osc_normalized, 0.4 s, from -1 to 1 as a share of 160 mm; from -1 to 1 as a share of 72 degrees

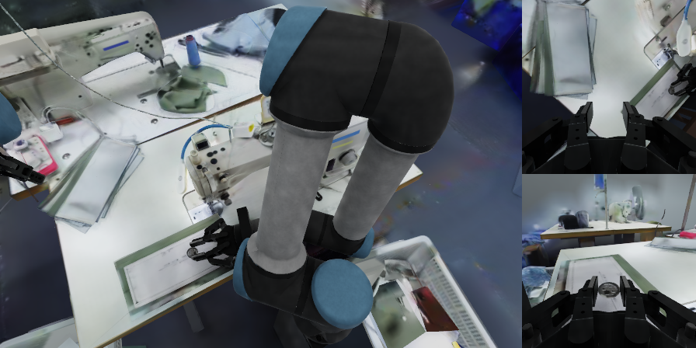R 273 13 38, 26 95 -15, 96 -27 -2, 28. L 482 255 291, 2 -30 -95, -69 -70 20, 38. Camera -28 -13 810, 47 -25 -85, -47 -88 0

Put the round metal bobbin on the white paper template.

[-0.018, 0.183, -0.017, -0.037, -0.014, 0.067, 0.34, 0.003, 0.001, 0.002, 0.000, 0.000, 0.000, 0.11]
